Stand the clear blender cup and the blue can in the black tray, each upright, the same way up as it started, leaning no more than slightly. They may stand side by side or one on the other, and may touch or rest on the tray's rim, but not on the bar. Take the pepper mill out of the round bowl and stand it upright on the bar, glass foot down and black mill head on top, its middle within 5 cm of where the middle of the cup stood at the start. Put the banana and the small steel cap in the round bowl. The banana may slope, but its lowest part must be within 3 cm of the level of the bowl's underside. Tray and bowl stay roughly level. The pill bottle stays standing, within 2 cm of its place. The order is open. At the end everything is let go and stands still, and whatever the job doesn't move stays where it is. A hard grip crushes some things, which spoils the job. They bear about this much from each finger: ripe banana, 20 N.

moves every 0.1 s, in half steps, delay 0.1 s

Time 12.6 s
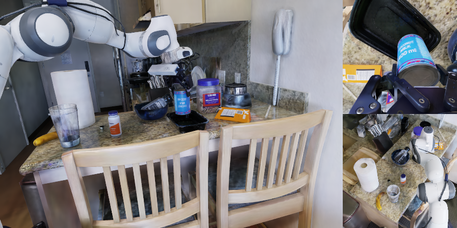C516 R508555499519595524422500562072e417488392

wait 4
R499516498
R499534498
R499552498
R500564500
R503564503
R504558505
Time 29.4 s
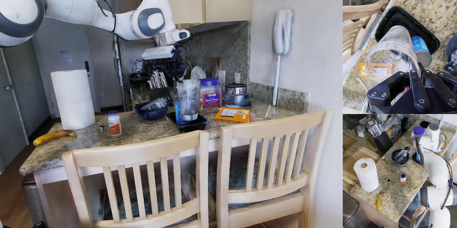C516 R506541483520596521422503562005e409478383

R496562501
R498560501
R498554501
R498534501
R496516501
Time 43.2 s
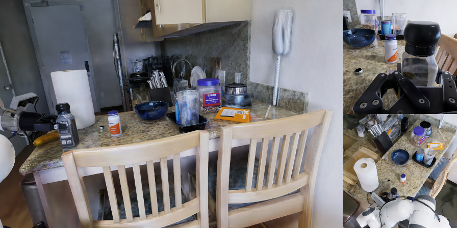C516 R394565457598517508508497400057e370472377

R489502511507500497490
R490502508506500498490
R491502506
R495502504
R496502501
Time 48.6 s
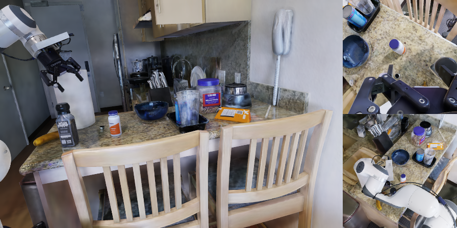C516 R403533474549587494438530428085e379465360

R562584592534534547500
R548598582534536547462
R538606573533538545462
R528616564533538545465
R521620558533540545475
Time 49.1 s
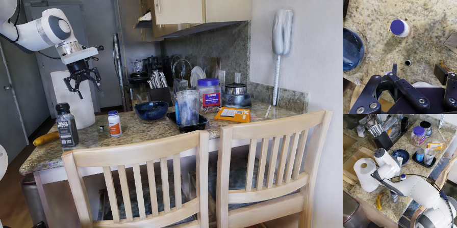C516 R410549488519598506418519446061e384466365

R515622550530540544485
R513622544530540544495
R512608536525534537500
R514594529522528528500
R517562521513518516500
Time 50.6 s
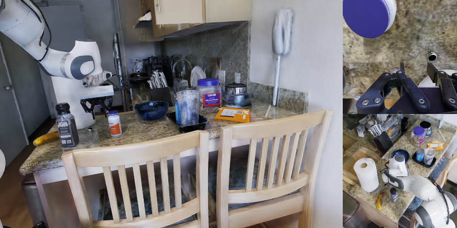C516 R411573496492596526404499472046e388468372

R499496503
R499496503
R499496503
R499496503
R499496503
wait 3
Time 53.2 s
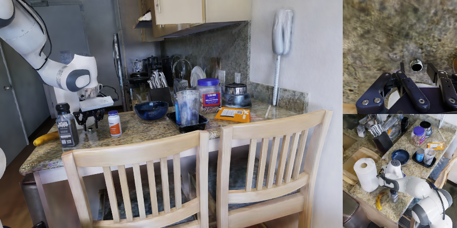C516 R398586496483596521419499441046e388471378

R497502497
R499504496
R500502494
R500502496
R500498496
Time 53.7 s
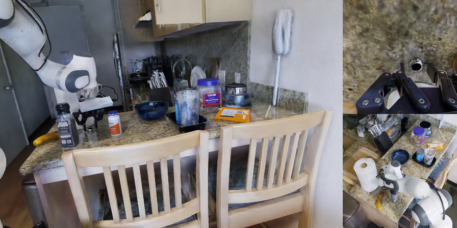C516 R397587496483596522419500441046e388471378

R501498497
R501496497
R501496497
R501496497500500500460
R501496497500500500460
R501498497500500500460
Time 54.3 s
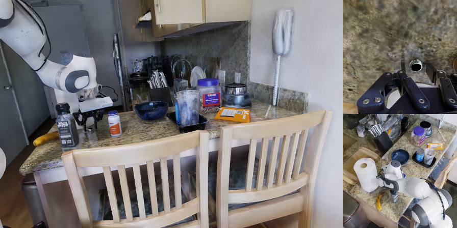C516 R397586496483596522419500441032e388471378

R501498497500500500467
R501500497500500500476
R500500500500500500477
R503476501500502500477
R505454502500506500490
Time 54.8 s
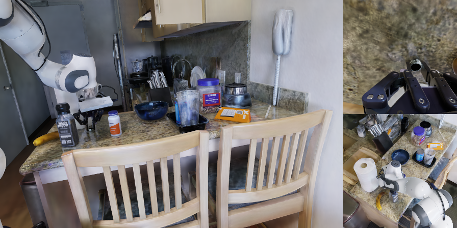C516 R397586496483596522419500441023e388470377

R541434516500518500490
R574422529496530501490
R609418541494538500490
R632422551494542500490
R641432558493544498490
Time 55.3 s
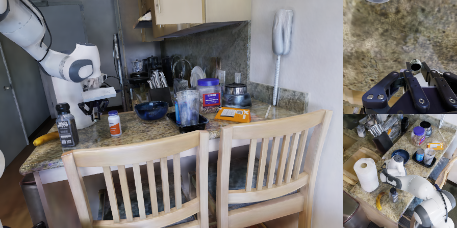C516 R412570501487595528410501457023e390470375

R643444564491544499490
R646460571491544499490
R649470577492546501490
R655484581491546499490
R657492582491546499490
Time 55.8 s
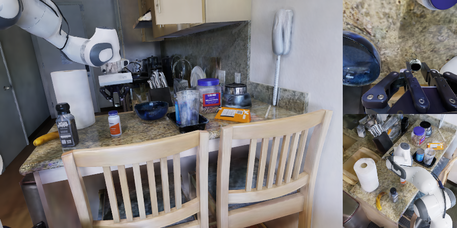C516 R438560510494595531402500482023e396475382

R660504583491546499490
R660514583491546499490
R655532583491546499490
R650546580490548497490
R614564567490542497490
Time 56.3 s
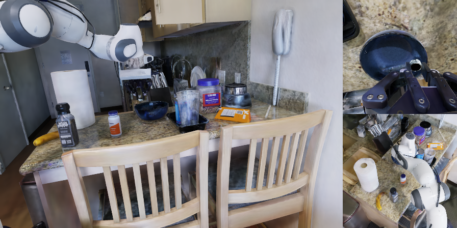C516 R465561521501595531401498510023e405485395

R579576553490538497490
R543560537492526497490
R524536527491516495490
R516514519493510494490
R512504515495506493490
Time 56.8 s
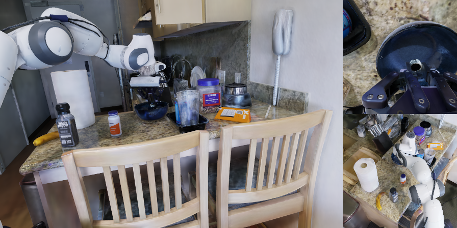C516 R472569525503596529402496521023e409494403

R511504511493506494490
R510508509493504494490
R507510508493504494490
R505508507496502495490
R502504506
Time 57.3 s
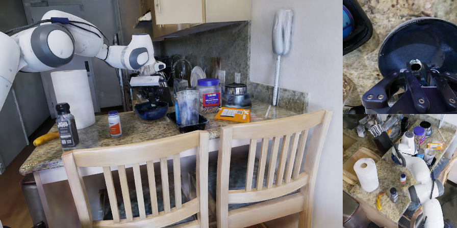C516 R473570526506596527403500523023e409496404

hold
R504496499
R503494497
R500496496
R499500496
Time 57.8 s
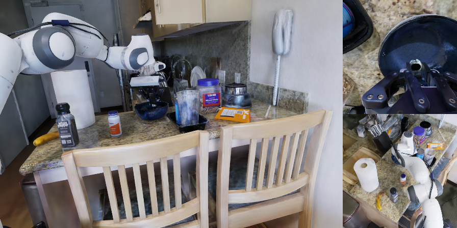C516 R473570527507596527403500524023e409497405

R497500497
R497500497
R497500497
R497500497
R497500497
R499524498
R502546499
R503566501
R505576507
R504576511
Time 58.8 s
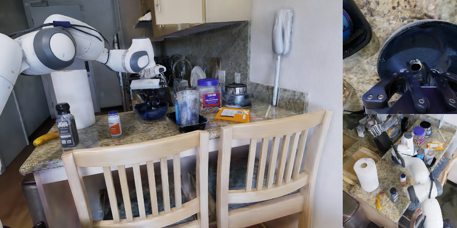C516 R473576525506597525403500524023e409498406

R503570512
R500546511
R500524511504498500490
R500506511506498500490
R499504509504498500490
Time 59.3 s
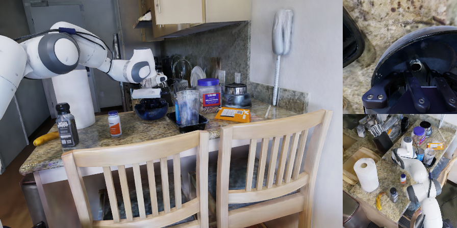C516 R474585526507597524403501525023e410500408

R499504509504498500490
R499504509504498500490
R499504509
R500504506
R499504503
hold
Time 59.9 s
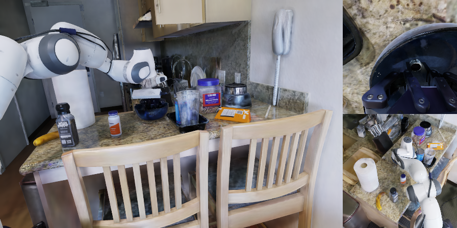C516 R474585527507596526403501524023e410500408

hold
R497504499
R497504499
hold
hold
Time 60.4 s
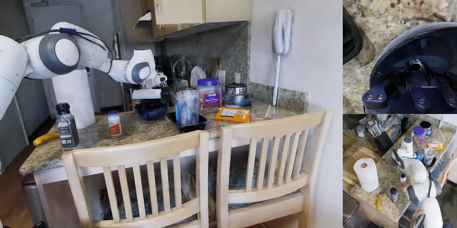C516 R474585527507596526403500524023e410500407

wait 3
R499502498501500502514
R499502498501500502512
R499502498500500500512
R502498499500500500505
R504498499
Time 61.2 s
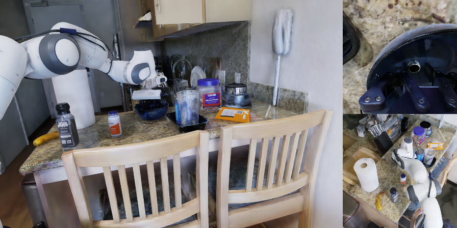C516 R473585527506596527403499524035e410500407

R504498499
R504498499
R504498499
R504498499
R504498499
R504498499
R504498499
R504498499
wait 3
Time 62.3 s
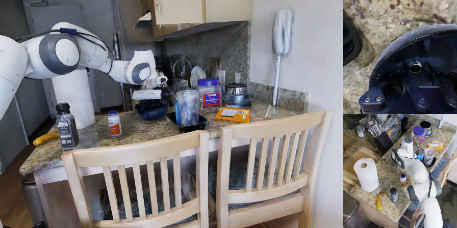C516 R474585527506596527403499524035e410499407

hold
R498474494
R496450489
R484410481498504501500
R470376469494508502500
R433372445491514504500
R402382425489518504500
R374406406486520503500
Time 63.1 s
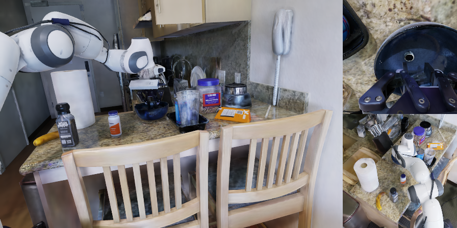C516 R468569524505596526403498526035e406492401

R362426391486522503500
R359438382486522503500
R360444375489522504500
R358450375489524504500
R359452377489524504500
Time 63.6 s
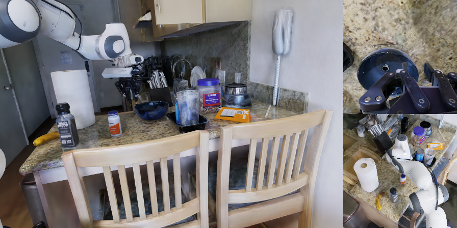C516 R443557509505598519406498535035e395477387

R354458386489524504500
R351462395491524504500
R347468406491522504500
R346472415491522504500
R345478424490522502500
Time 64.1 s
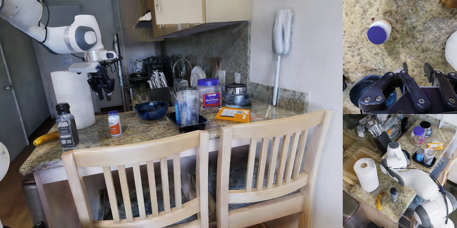C516 R411551493503599512411497545035e386468370

R346484432492524501500
R347492440492524501523
R348498446492524501523
R352512451490524502519
R355524454490526502510
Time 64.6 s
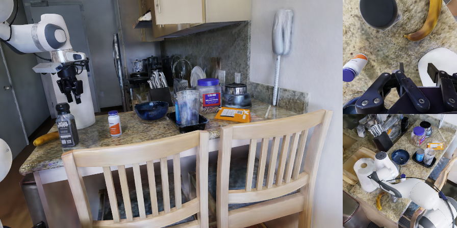C516 R380552485501600506415498553057e381466363

R377554460490526502500
R396578466488526503500
R435586478493524503500
R464586495495522504500
R484558504497518503500
